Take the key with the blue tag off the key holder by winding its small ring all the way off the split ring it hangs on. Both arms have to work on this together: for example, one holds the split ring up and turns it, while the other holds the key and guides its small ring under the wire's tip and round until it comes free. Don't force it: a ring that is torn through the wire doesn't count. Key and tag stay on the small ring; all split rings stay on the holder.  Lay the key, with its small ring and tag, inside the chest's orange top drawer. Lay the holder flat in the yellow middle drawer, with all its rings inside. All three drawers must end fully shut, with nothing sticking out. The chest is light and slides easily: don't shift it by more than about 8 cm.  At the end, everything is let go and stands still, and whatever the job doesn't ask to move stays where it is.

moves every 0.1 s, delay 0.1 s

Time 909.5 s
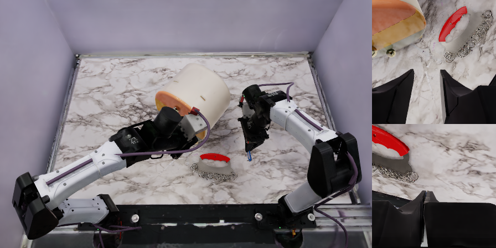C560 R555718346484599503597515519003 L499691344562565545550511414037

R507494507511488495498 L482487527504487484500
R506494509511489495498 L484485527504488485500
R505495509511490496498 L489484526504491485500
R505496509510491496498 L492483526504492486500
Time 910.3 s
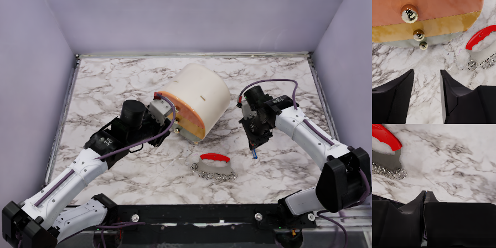C560 R557714346488598516593506536003 L482689356560553560569504428037

R502499509506495498498 L503487514504497492500
R501499510506495498498 L503487514504498493500
R501499510506495498498 L502488514503498493500
R501499509506496498498 L501489514503497493500
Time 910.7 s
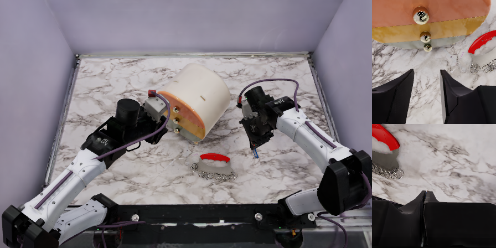C560 R558713346488598518592504539003 L480688357560550563571502430037

R501499509505496498498 L503489512503498493500
R500500509504497498498 L506490510504499494500
R500501509504498498498 L507490509504499495500
R500501509503498498498 L508490509503499495500
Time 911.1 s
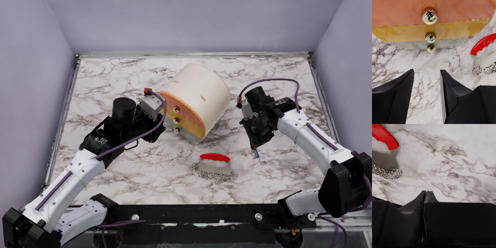C560 R558713346489597519591503540003 L479687359559549564573501431037

R500501509503498499498 L508490509503499495500
R500501508503498499498 L508491509503499495500
R500501506 L507491508503500496500
R500501504 L506494507502500497500
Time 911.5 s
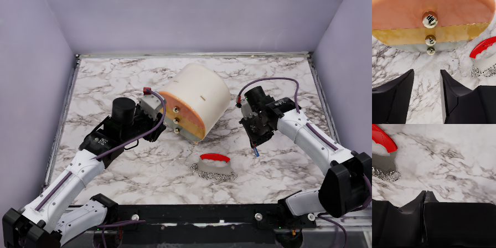C560 R558713347489597522591501542003 L479686359560547565573500432038

R500502502 L504497504
L503498502
L501498501
L501498500
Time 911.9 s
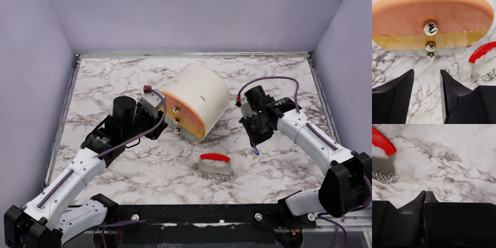C560 R558713348489597523591500542003 L480685361561545566574499432038

hold
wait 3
L503499503
L507499507
L512498513502500500500
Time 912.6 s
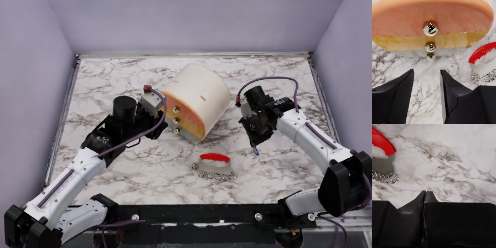C560 R558713348489597523591500542003 L481686361561545565573499432038

L516495517503500499500
L519491519505500499500
L519489522505499499500
L519488523506498498500
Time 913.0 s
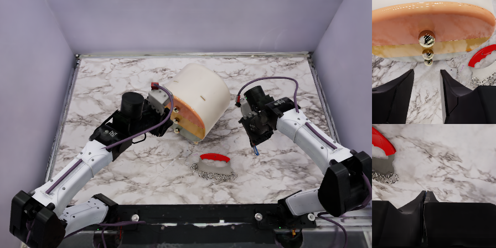C560 R558713348489597523591500542003 L485688364562546563572499431038

L518490524505497498500
L514492521505497498500
L511492518504497499500
L506490513504497499462
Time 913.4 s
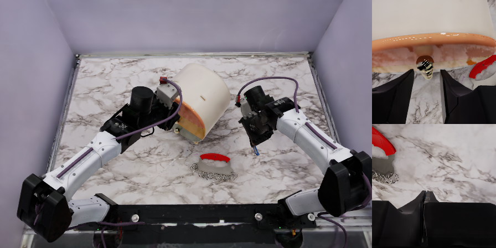C560 R558713348489597523591500542003 L491688370562545564572499430038

L503489508504498499462
L501490505504498499476
L501490504504498499480
L501490505504498499480
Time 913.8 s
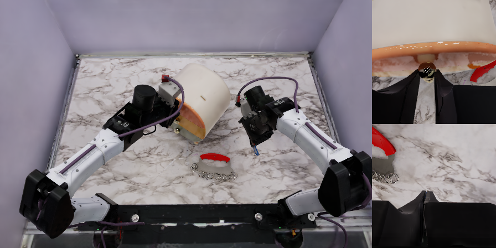C560 R558713348489597523591500542003 L492688372562545564572500431021

L501490505504498499479
R491493502502498501498 L501490504503499499490
R483486506504496501498 L501490504503499499490
R472476509507494502498 L502490504503499499490
R465467513510494503498 L501491504503499499490
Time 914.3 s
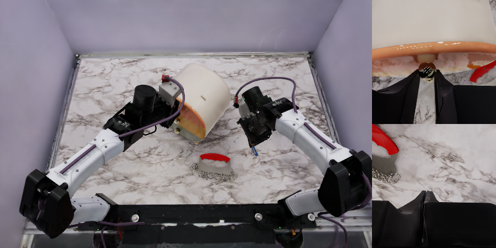C560 R556713348489597522589500546003 L492688372562545565573500431021

R468466514511496504498 L501491504503500499490
R469465511511497504498 L497491499503500499490
R470466508510497504498 L494491495503500498490
R471467507509497503498 L492492492503500498490
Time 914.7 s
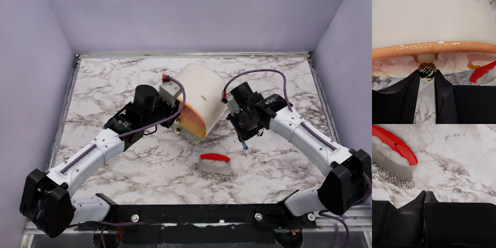C560 R546705350483594530585499553003 L492688372561545565573500432021

R469465505510497504498 L487492485503500498490
R469465504510497505498 L482492478503500498490
R472467503509497505498 L482493477503500498490
R470464501509497506498 L482493477503500498490
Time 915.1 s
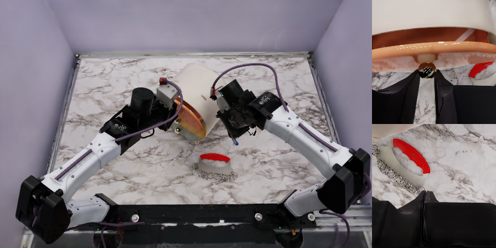C560 R536697350477591535581498559003 L489687368561546565573500432021

R469463499509497506498 L481494478504500498490
R472465498509498506498 L482498479503501499490
R471464496509497507498 L481500478
R471463496509498508498 L480503477
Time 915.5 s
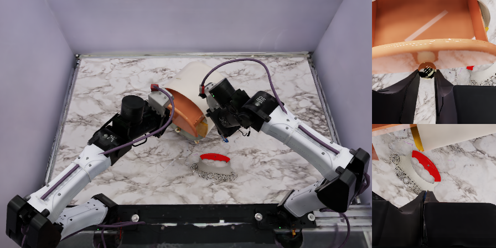C560 R526689349470587540577497564003 L485684362561543567573500432021

R473464497508498507498 L481506479
R469462496508497509498 L480509476
R469462496508497509498 L480511475
R472465496507498509498 L481514477497501502490
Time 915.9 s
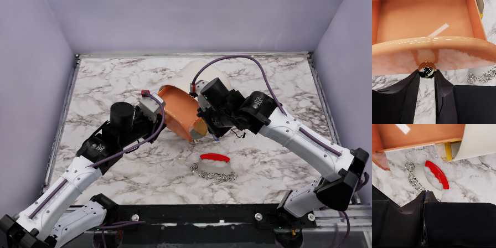C560 R517682346462582542573498568003 L480681356562540568574501432021

R468464497508497509498 L483516479497501502490
R466464499508497510498 L486517483497501502490
R467466501507498510498 L488519486496501502490
R465471510507498510498 L491519490496501503490
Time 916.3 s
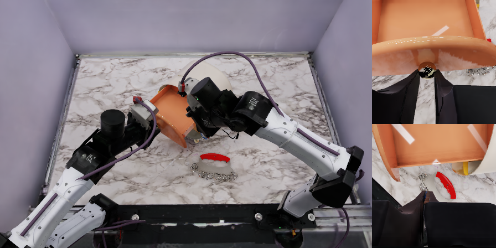C560 R508675344455578544568499573003 L476681351562538568574501432021

R463474521507499510498 L494518493496501503490
R464477524507499509498 L496519495496501503490
R465480527507498510498 L496519495496501503490
R470481527507498509498 L496519495496501503490
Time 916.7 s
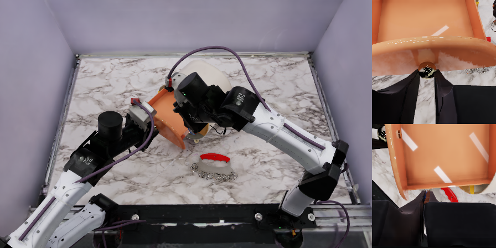C560 R498673347451575544567500574003 L475680350562538568573501432021

R473480526507498510498 L496519495496501503490
R474478525507498510498 L496518495496501503490
R477481524507498510498 L498516496496501502490
R480480521506498509498 L498514497496501502490
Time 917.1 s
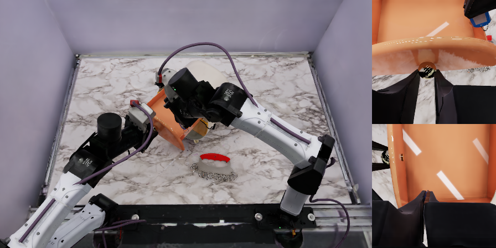C560 R492673352449574545565499576003 L474682350562538568573502432021

R484479518506498509498 L499512498496500502490
R485477517506499509498 L499509498496500501490
R486479516506499509498 L500506498497500501490
R486479516506499508498 L499504498
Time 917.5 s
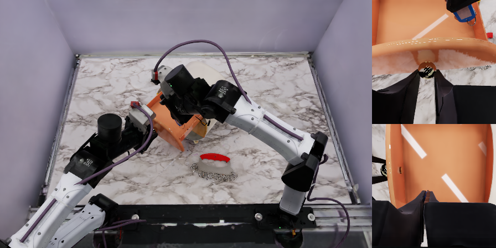C560 R489674355448572545565499576003 L474683349562539568573502432021

R486480516506499508498 L499504498
R488479515505499508498 L499504498
R490479512505499508498 L500503498
R492478511505499508498 L500502498
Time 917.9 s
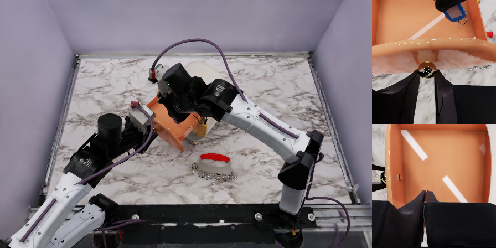C560 R487674357447572545564499577003 L474684349562540567573502432021

R493478510505499508498
R493478509505500508498
R493478509505500507498
R494480508504500507498
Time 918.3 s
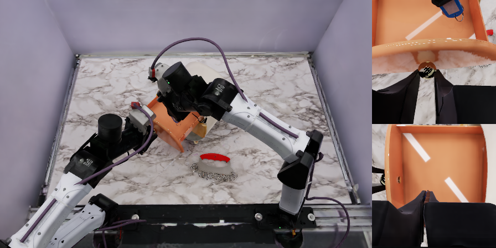C560 R487673358446570546564499577003 L474684349562541567573502431021

R496485506503500505498
R498495503
hold
hold
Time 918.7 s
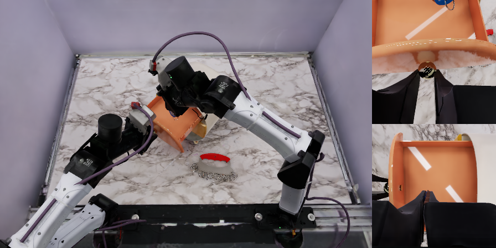C560 R485669360442566548564500577003 L474685349562541567573501431021

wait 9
R502506499
R503512499
R504521500
R506524499
R506519499502500502498
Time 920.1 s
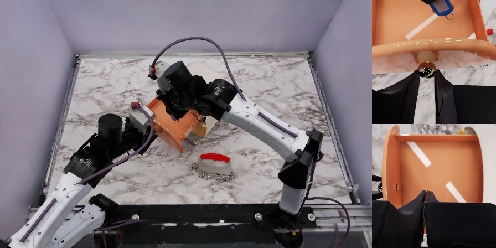C560 R486676360444569546564500577003 L474685349562542567573501431021

R505514501503500504498
R503511502504500505498
R502513502504500505498
R501512502503499505498
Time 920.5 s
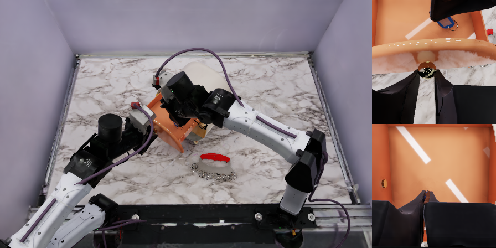C560 R488684360445569547564500577003 L474685349562542567573501431021

R501515501502499503498 L500497501
R501514501500499501524 L501496501
R501514499499500499524 L501496502
R503512498499500498520 L501495501
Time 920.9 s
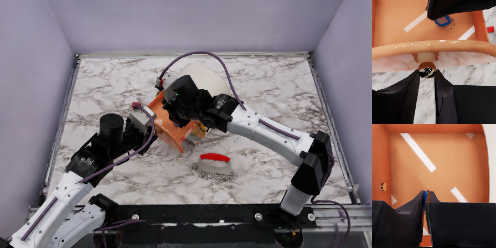C560 R487685360441565549564500577015 L474686349561543566573501432021

R502508498 L500495502
R502508499 L501495501
R502507499 L501495501
R502504499 L501495501
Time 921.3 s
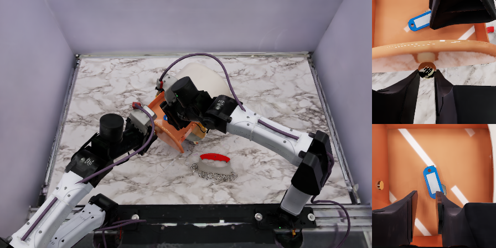C560 R488687360442566548564500577026 L474686349561543566573501432021

L500495502
L501495502
R502491499 L501495501
R504483497 L501496501
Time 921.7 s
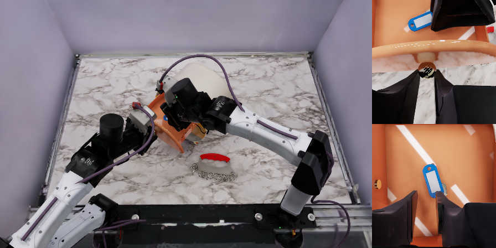C560 R488688360442566548564500577026 L474686349561543566573501432021

R507470495 L501496501
R509458492 L501496501
R512447490 L501496501
R516447488 L500496501
R520451485 L500496501
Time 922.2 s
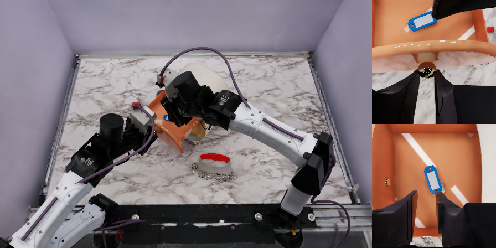C560 R489679360441565548564500577026 L474686349561543566573501432021

R521454483 L501496501
R520462484498500497500 L501496501
R518469485498500497500 L501496501
R514483487498500497500 L500496501
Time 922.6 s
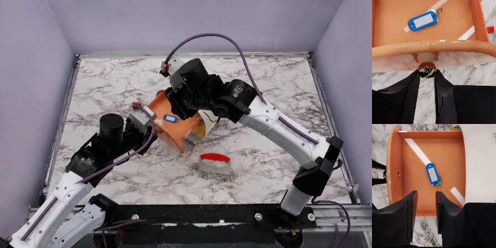C560 R492665357440563549564500577026 L474686349561543566573501432021

R510494490497500496500 L501496501
R507500492497500497500 L501496501
R505497493 L501496501
R503495494 L500496501
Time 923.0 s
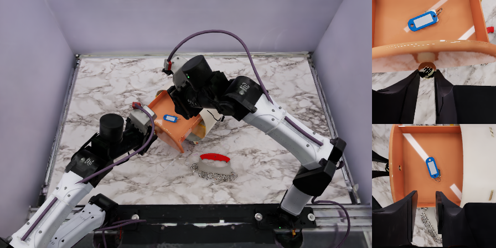C560 R495663356442565548564500577026 L474686349561543566573501432021

R503495495 L500497501
R502495496 L500497501
R500496497 L501497501
R500498497 L500497501
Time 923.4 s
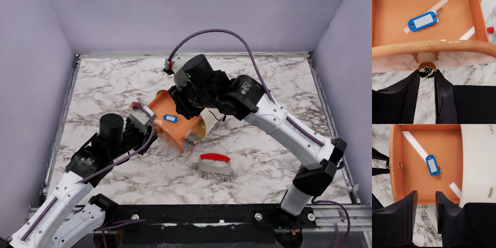C560 R496662355442566548564500577026 L474686349561543566573501432021

R499500498 L500497501
R498501498
hold
hold
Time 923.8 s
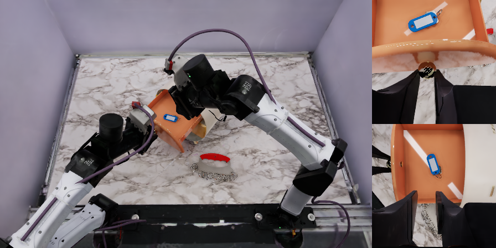C560 R496662354442566548564501577026 L474685349562543566573500432021

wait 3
R514498497500503499500
R529495494500505499500
R528496494500505499500
R539496494500507498500
